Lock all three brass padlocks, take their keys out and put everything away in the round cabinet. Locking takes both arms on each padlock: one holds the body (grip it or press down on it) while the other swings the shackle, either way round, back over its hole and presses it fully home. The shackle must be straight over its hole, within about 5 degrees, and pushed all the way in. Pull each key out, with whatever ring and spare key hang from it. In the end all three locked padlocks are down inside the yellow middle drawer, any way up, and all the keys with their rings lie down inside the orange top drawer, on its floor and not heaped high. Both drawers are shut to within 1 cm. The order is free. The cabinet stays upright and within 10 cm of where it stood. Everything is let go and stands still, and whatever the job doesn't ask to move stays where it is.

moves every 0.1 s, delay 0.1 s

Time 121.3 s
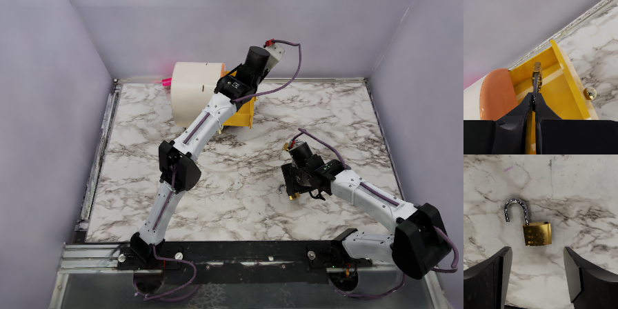C560 R555727349489590542596500527057 L514674431518541590581546463004

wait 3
R499504499 L498503499
R499508499499497500500 L497505499
R499516498499496500500 L494512501
R499523498499494500500 L493506502503499497497
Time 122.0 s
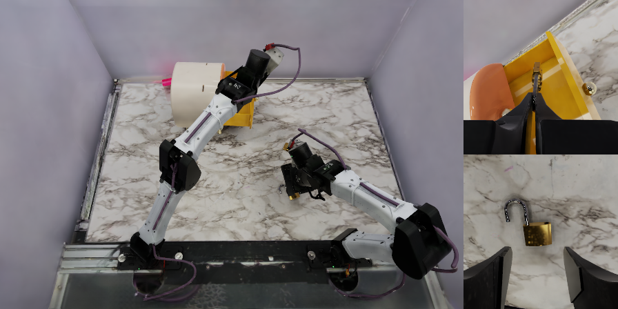C560 R555728349488590542596500528057 L514681431516546588580547461004

R499526498499494500500 L493499507506500495497
R498524500500495501500 L496492512509500493497
R497519503501496502500 L499491517510501492497
R497515504502498502500 L501497519509501493497
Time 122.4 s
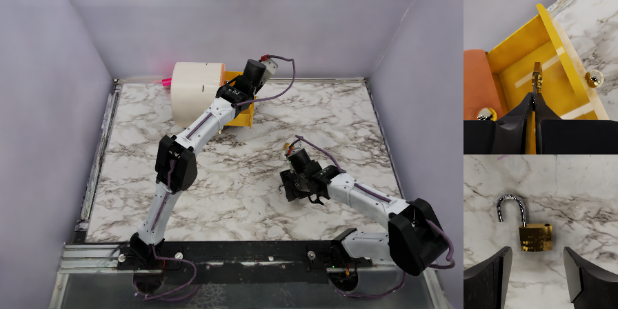C560 R556735347488591539595499532057 L510693432513549586579547461004

R497512504 L502500518508502494497
R498511503 L504505517508502495497
R498510502 L505511513506502496497
R499510501 L506515510504502498497
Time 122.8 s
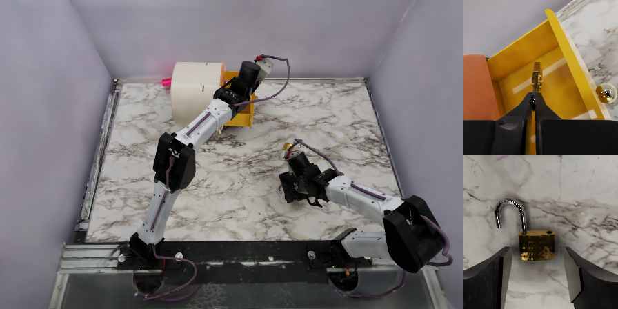C560 R556739347487591540594499533057 L508696437514545588582545464004

R499509501 L506510507504503498497
R499508501 L507508506504502498497
R500508500 L506508505503502499497
R501508499 L505503504502502499497
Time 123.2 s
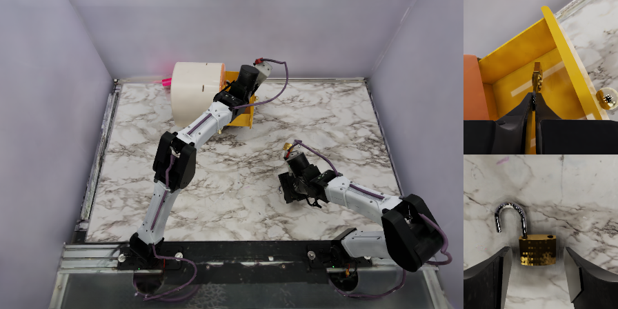C560 R555739348486590541594500533057 L509699438515543589582545464004

R501508499 L505501504502502499497
R501508499 L505502504
R501508499 L504502503502502500520
R501508499 L504502504502502500520
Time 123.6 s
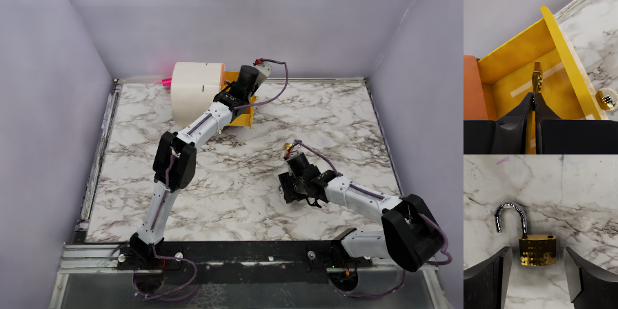C560 R555739348486590541594500533057 L509699438515543589582544465005

R501508499 L504502503502502500518
R501508499 L502506501
R501508499 L501509499
R501508499 L500511498498501502500
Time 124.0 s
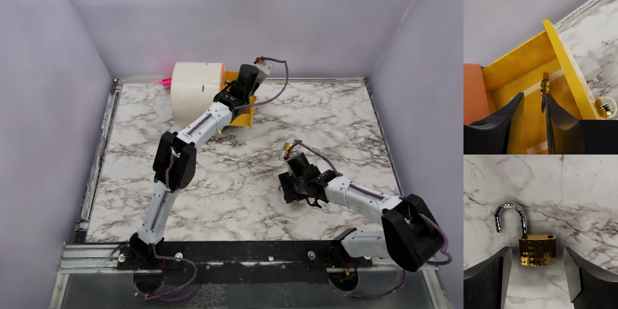C560 R555739348486590541594500533057 L510697439517539590583544465023

R501508499 L499511498497500502500
R501508499499499500460 L499504498
R501508499499499500460 L499496497
R501508498498499500460 L500480492
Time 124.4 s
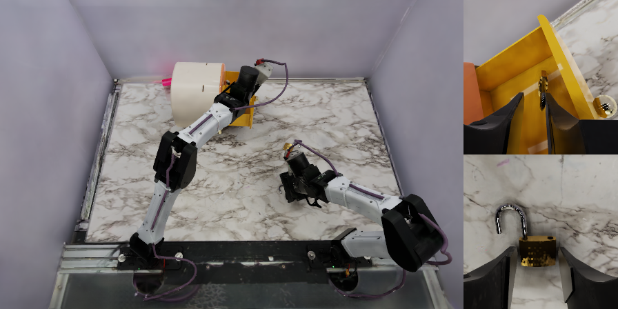C560 R555739348486590542594500533042 L510699439517541590582545464023

R502509496497499499464 L501463488
R502504496497499499464 L503448481
R502499496497499499464 L504439474
R502487497 L505441464501499495505
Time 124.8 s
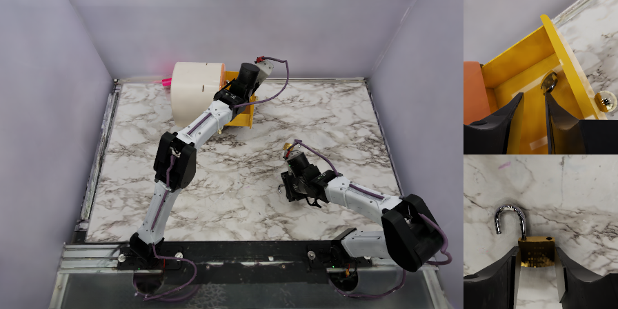C560 R555739349485589542594500533037 L510696438517543589581545463023

R502474497 L507441455500499491505
R501464498 L507442444498497479511
R499456501 L504451438495495469508
R499464501 L503464432488494457513
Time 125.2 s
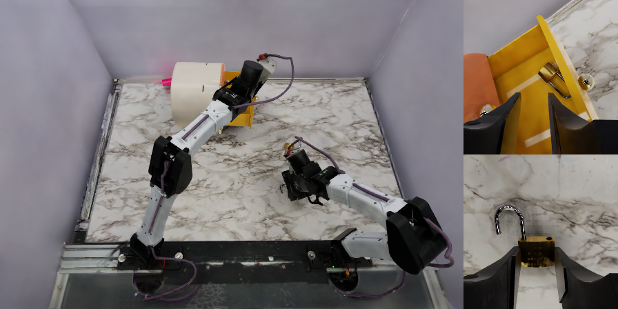C560 R555734348487591540594499533037 L511687428519545587584539462032

R501476497 L506470431485494448508
R502487496 L513475430481493442512
R501491497 L517479428478493440507
R499490502500501502490 L520483428475493440511
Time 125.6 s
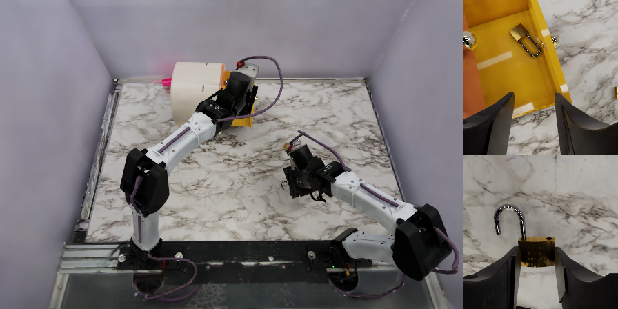C560 R556729347488591539594499533037 L509686408531550581594497466046

R498488506500502503490 L521489427471493440507
R501484514494506506490 L521494426468493443511
R505480521488509508490 L520497425465493444507
R508476526480505511490 L518499426462493447510
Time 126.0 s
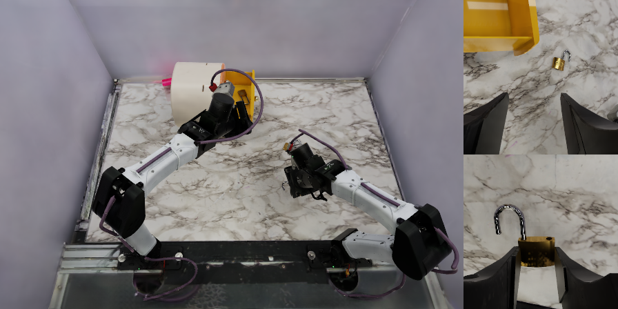C560 R556727348487592536595501531037 L511692386548553570582445485059

R508476523474497514490 L516500426460493449506
R499477513475479518490 L513502428457492453510
R490478503478464521490 L510504429455492456506
R479480491485452523490 L512503439459493462505
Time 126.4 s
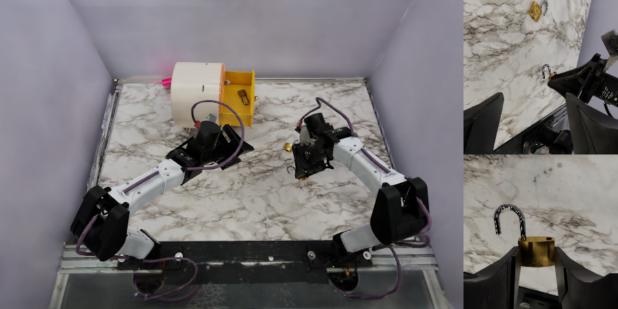C560 R560721360478596518595516528037 L511701365564555555553418521070

R472480486491446525490 L515502448463494467500
R467481484498444527490 L522497466474496475500
R465482485502445528490 L526493479482498481500
R461482486507445530490 L524487491491499487500
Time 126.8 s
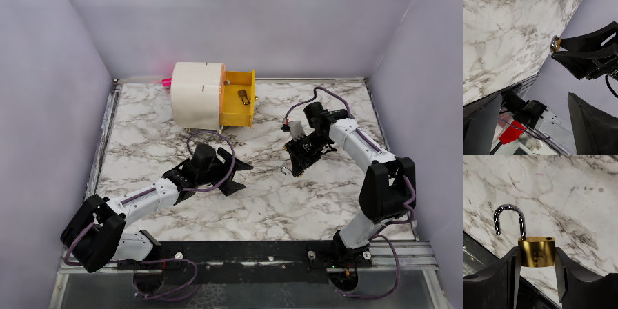C560 R554718360458591495567534565037 L513707350574554541529420553072

R458482486509446531490 L519489496495499491500
R456482485511449533490 L512491497497500494500
R455481485511451533490 L509490497499500495500
R460482485509460530490 L506491497499500497500
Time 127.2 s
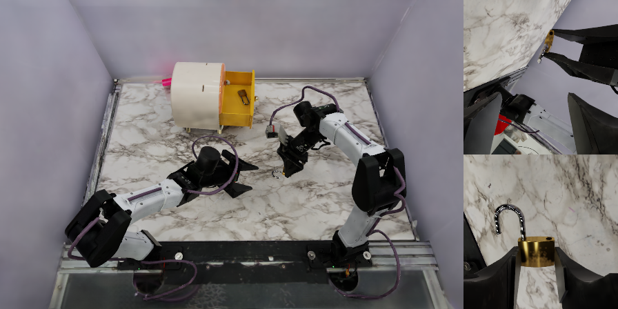C560 R544716359445581478517536592037 L518707349577551539523421557072

R465482487508467527490 L506492497
R477484488503480520490 L505494496
R485485490500489515490 L505494496
R490486491497495510490 L504494497
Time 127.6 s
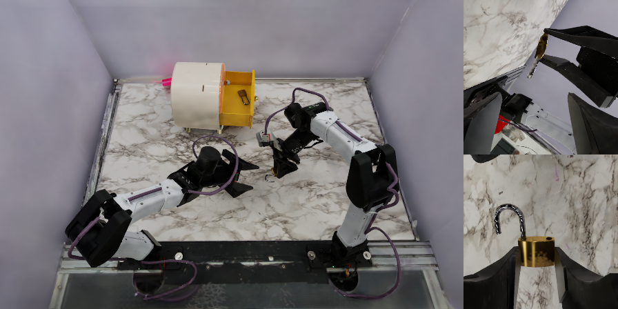C560 R536715357440573468481526595037 L518706349577550539522421558072

R492487492495497508490 L503494499
R492488492494499507490 L502494500
R492488492494500507490 L501494501
R494490492495500506490 L501495501
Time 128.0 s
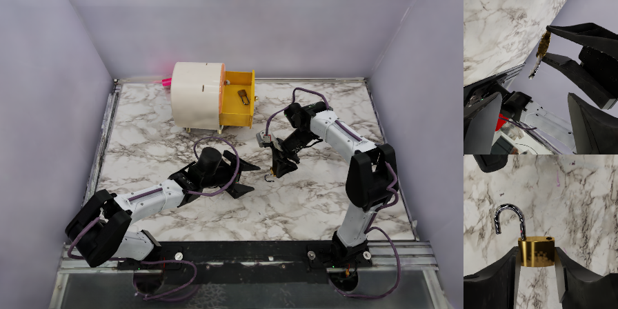C560 R535714357438571467477524594037 L519706348578550538521422559072

R496492493495500504490 L500496501
R497495496497500503490
R498497499
hold
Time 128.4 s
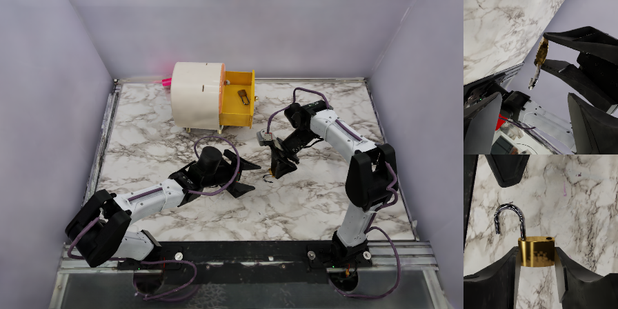C560 R533711355435567464475527593037 L519705349578549538521422558072

hold
R501502501
R502502501
R502501501
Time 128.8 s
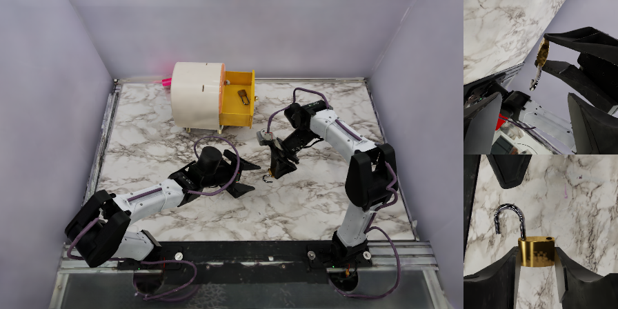C560 R533711355435566463475527593037 L519705348578549538521422558072

R501501501
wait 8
L502501501504501499500
L504501501508502499500
L508502502515505498500
L512506502522507499500
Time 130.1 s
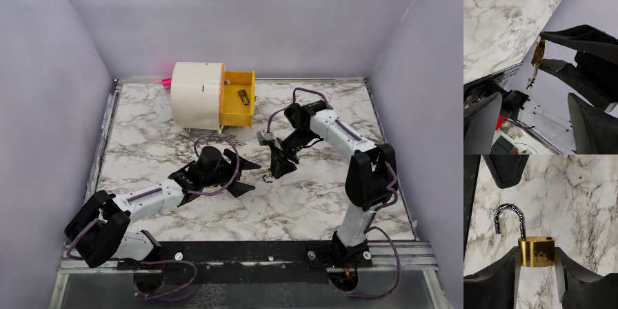C560 R533711355435566463475527593037 L520703349579547539520420556072

L514512501523508500500
L515518499521507501500
L514516500515505501500
L514513500511503501500
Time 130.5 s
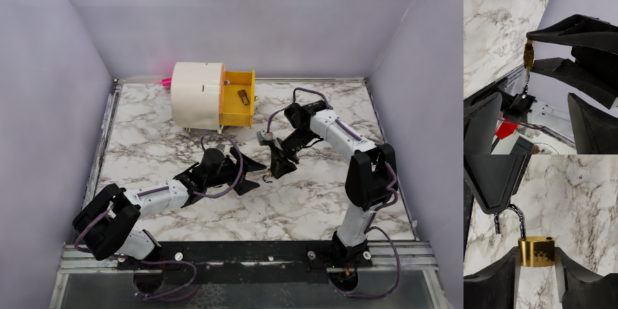C560 R533711355435566463475527593037 L524704350583538541522411540072

L510511500507501501500
L508509501505500501500
L505507501504500501500
L503506501504500501500
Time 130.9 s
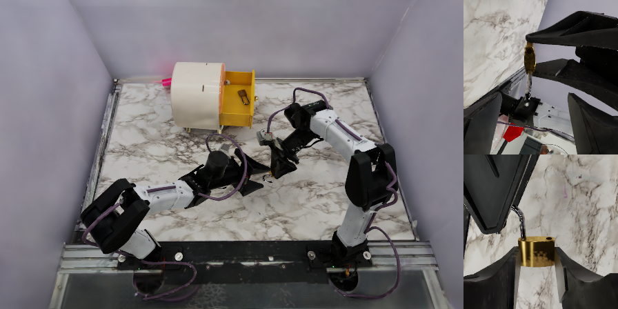C560 R533711355435567463475527593037 L527706350583536542522409535072

L502506501503500501460
L502506500503500501460
L502506500503500501460
L502507500503501501466
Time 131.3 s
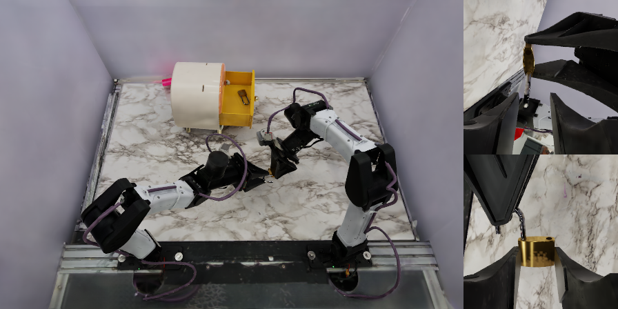C560 R533711355435567463475527593037 L527705350583536542522409534032

L502507500502501501472
L501503500502500500488
R499500498 L500499500
R499500498
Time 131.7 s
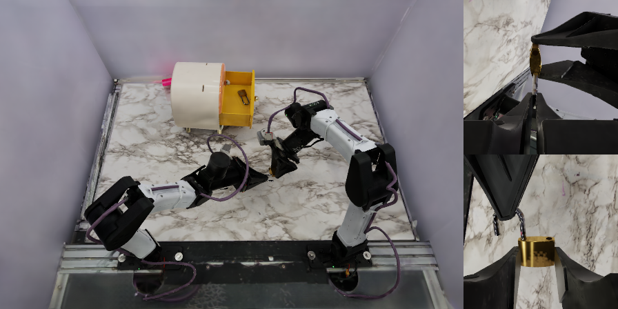C560 R534711356435567464476526593037 L528708350583537542524409533005

R499500498
R499500498
R499500498
R499500498 L499499500505501500496
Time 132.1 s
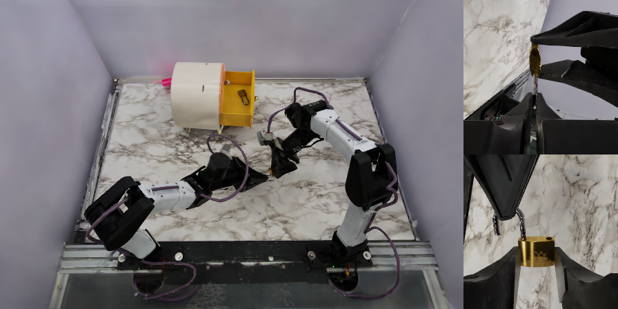C560 R534711356435567464476526593037 L528708350583536543524408531005

R499500498 L499499500510503501496
L499499500523507503496
L499499500533510505496
L498499500545514507496
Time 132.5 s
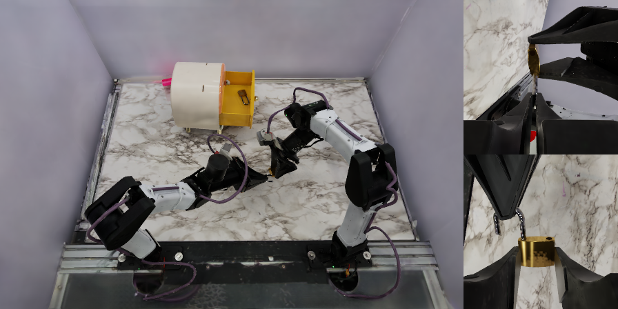C560 R533711355435567464475526593037 L528708350584532544526405520005

L497498501553516508496
L497498501558517509496
L497497501561518509496
L496496502562518509496
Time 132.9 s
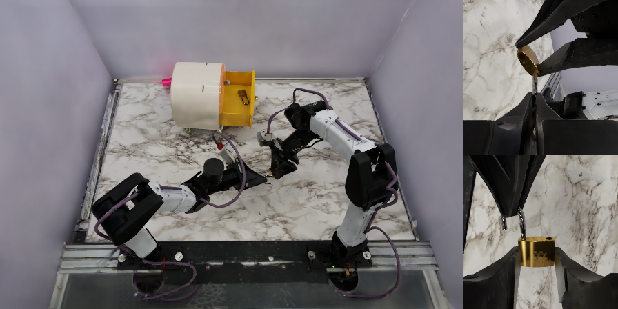C560 R534712355436567463475527593037 L528709349588518543532410472005

L495496502563519509496
L495495502564519509496
L495495502564519509496
L495494501564519509496
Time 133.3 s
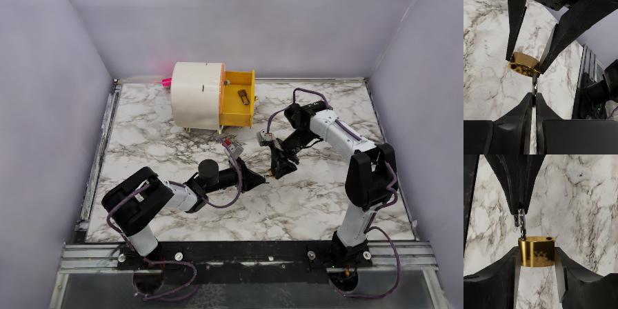C560 R533712355435567463475527593037 L527709349595505532529443423005

L496494501565519509496
L497495502565519509496
R502500502 L498495502565519509496
R502501502 L499495503564520509496
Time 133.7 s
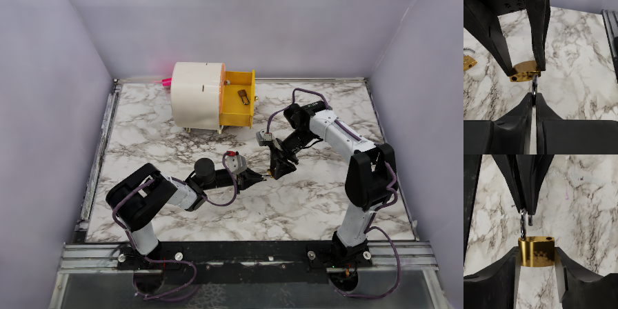C560 R533711354435566463475528593037 L526709350599500516516499401005

R502501502 L500496503564520509496
R503501502 L501496503563520510496
R503501502 L501496503562520510496
R503501502 L500496501555518509496
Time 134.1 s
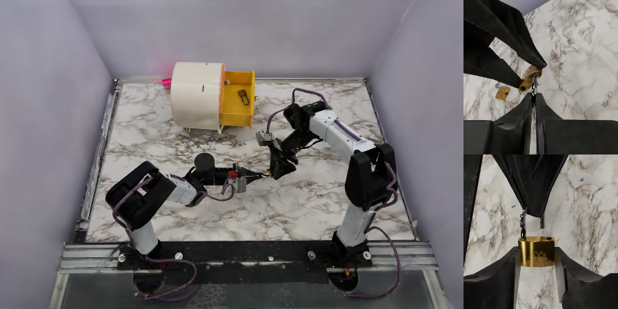C560 R533711354435566463475528593037 L526709350600504499497556417005

R501500501 L499495500548517508496
R501500501 L499495499535513506496
L498495499525510505496
L498495499514507503496
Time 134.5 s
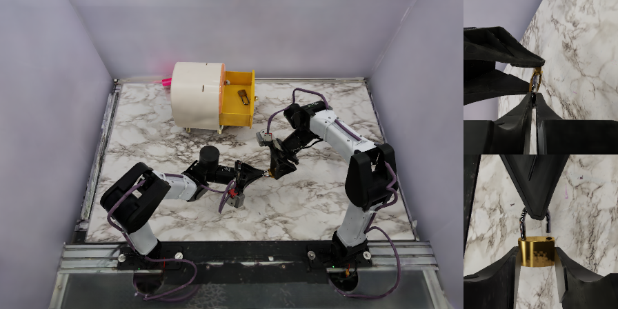C560 R533711354435566463475527593037 L526708351599513489483585451005

L498495499507505503496
L498495499502504502496
L497495498500503502496
L497495498498503501496
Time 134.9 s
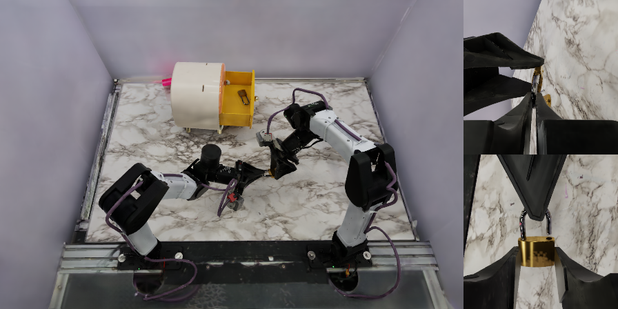C560 R533711355435567463475527593037 L527708351598516488481590461005

L497495498498502501496
L497495498497502501496
L498496498497502501496
L499497499
